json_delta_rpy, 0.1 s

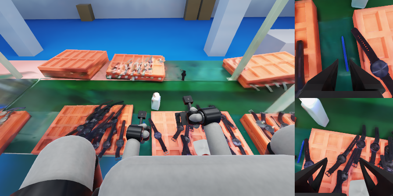R 449 -143 123, 54 8 -83, 15 -99 0, 89. L 418 97 40, 52 -8 -85, -15 -99 0, 30. Base. Camera 64 58 683, 70 1 -72, 0 -100 -2

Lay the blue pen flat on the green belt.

{"left": {"position": {"x": -2.9, "y": -0.3, "z": -1.0}, "rotation": {"roll": 0.1, "pitch": 0.2, "yaw": -0.1}, "grip": 0.35}}
